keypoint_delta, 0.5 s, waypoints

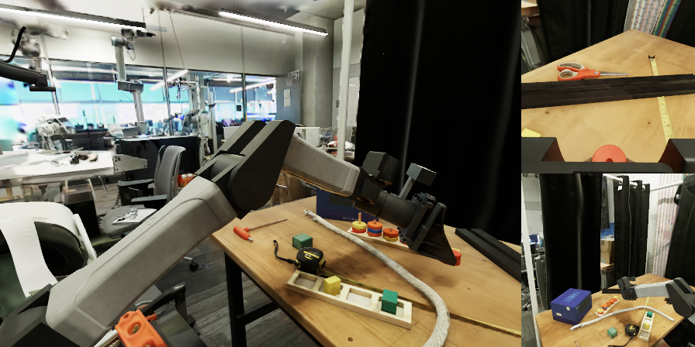R 351 273 455, 87 36 -34, -34 -7 -94, 33. Camera 330, -1 21 98, 100 3 0

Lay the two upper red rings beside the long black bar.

R531509448496489484520495544
